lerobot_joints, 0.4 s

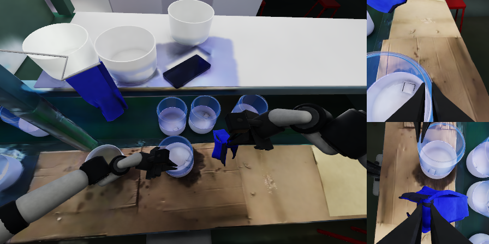R joints -82 87 -60 -128 41 24 -74, 333 -145 379, -4 50 -86, 100 8 0, 9. L joints -49 77 -69 -130 39 -2 -44, 300 24 221, -9 -87 -48, -100 10 2, 8. Camera 183 22 778, 48 -6 -87, -4 -100 5
{"right_j1.pos": -82.4, "right_j2.pos": 86.7, "right_j3.pos": -59.9, "right_j4.pos": -128.0, "right_j5.pos": 41.5, "right_j6.pos": 24.2, "right_j7.pos": -74.3, "right_grip.pos": 10, "left_j1.pos": -49.3, "left_j2.pos": 76.6, "left_j3.pos": -69.1, "left_j4.pos": -130.4, "left_j5.pos": 38.9, "left_j6.pos": -1.6, "left_j7.pos": -43.8, "left_grip.pos": 9}

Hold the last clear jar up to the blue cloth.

{"right_j1.pos": -85.0, "right_j2.pos": 69.8, "right_j3.pos": -58.1, "right_j4.pos": -129.2, "right_j5.pos": 46.5, "right_j6.pos": 40.2, "right_j7.pos": -64.4, "right_grip.pos": 0, "left_j1.pos": -51.4, "left_j2.pos": 68.2, "left_j3.pos": -70.7, "left_j4.pos": -131.3, "left_j5.pos": 33.6, "left_j6.pos": 7.7, "left_j7.pos": -41.3, "left_grip.pos": 0}
